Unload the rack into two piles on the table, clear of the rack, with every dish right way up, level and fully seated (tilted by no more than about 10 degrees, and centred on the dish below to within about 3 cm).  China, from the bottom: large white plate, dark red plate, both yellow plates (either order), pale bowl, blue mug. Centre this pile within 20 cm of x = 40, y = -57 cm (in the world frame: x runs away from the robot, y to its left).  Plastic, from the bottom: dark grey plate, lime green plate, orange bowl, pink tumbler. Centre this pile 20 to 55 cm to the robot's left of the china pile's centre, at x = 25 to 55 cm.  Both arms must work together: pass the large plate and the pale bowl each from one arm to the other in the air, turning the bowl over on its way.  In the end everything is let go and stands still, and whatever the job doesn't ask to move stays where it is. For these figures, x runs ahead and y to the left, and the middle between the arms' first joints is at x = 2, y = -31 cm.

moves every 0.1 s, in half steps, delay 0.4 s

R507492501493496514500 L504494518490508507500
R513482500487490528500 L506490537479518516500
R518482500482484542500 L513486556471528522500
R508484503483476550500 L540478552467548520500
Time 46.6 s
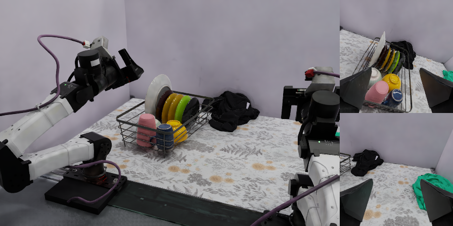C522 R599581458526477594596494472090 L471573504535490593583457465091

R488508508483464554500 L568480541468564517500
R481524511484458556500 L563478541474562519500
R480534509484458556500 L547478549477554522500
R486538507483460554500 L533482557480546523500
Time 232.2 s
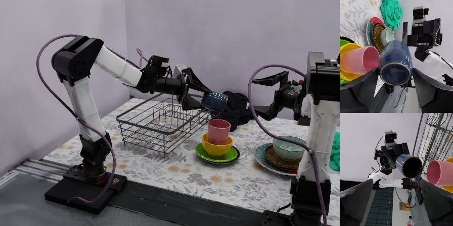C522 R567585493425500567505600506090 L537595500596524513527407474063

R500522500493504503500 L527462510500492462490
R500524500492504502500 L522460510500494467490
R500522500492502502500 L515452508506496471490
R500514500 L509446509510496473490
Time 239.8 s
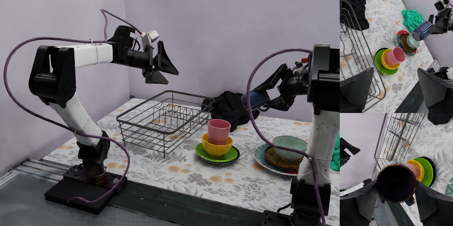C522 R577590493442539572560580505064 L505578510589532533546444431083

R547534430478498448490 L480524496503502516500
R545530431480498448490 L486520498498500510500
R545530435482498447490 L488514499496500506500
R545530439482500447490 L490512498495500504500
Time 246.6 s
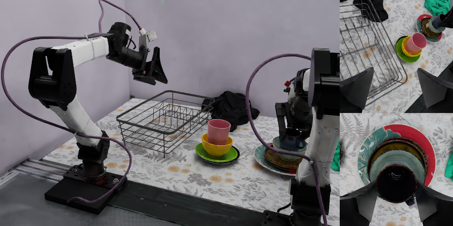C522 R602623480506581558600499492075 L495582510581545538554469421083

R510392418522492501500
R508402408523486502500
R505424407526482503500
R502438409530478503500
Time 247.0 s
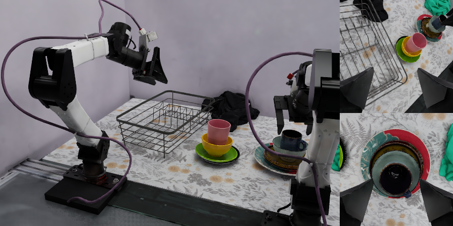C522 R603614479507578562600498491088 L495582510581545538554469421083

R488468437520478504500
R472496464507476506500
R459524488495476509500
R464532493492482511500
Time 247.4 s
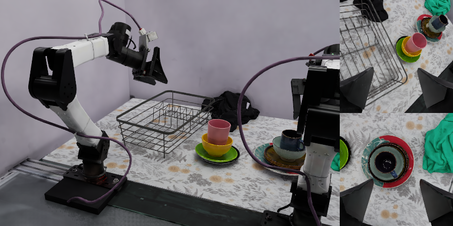C522 R610597467511565575599497488088 L495582510581545538554469421083

R472530491492486511500
R473530490492488511500
R478522490493492508500
R486516493495496504500
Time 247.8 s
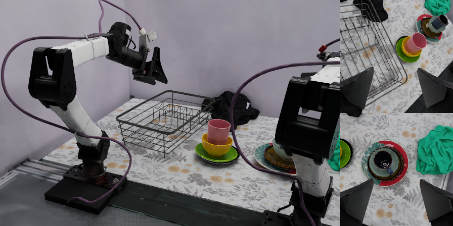C522 R611591462509557582600496492088 L495582510581545538554469421083

R494508496
hold
hold
R503496501
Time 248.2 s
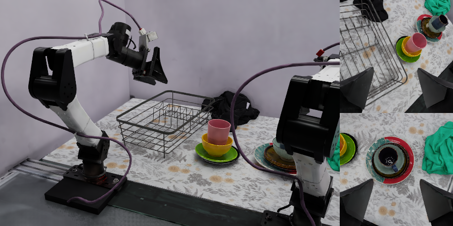C522 R609594461503559580600499496088 L495582510581545538554469421083

R503496501
R503496501
R503496501
R503496501
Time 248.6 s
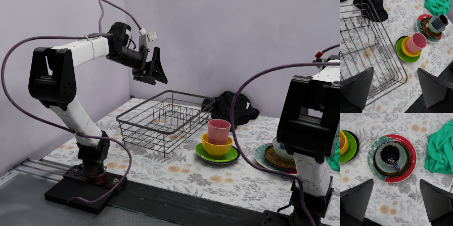C522 R608595461502561580600500497088 L495582510581545538554469421083

R503496501
R503496501
R503496501
hold
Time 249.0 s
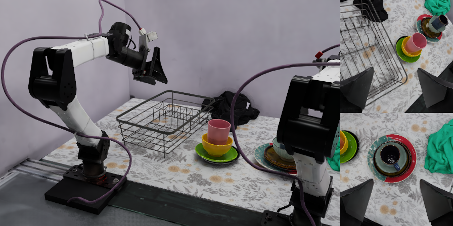C522 R608595461502561580600500497088 L495582510581545538554469421083

hold
hold
hold
hold
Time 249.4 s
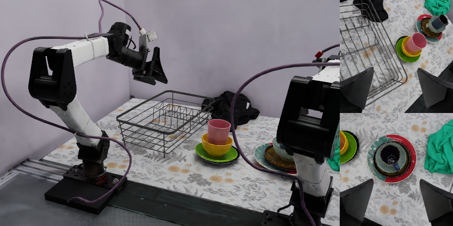C522 R608595461502560580600500497088 L495582510581545538554469421083

hold
hold
hold
hold
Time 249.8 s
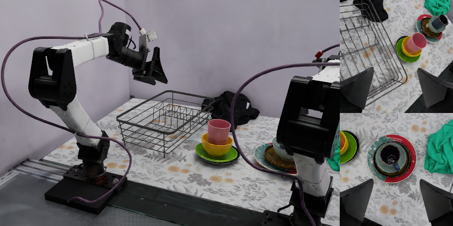C522 R608595461502560580600500497088 L495582510581545538554469421083

done
